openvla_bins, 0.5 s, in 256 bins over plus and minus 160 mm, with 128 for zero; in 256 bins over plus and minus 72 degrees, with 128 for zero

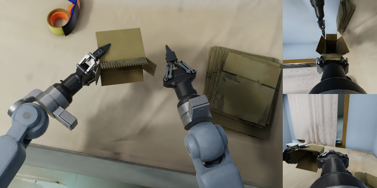R 71 -129 1042, -30 -84 45, 95 -28 11, 0. L -94 -121 1081, 67 -66 34, -9 38 92, 79. Camera 1167, 0 -35 -94

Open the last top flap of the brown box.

128 128 128 128 128 128 0 119 163 130 136 122 137 157
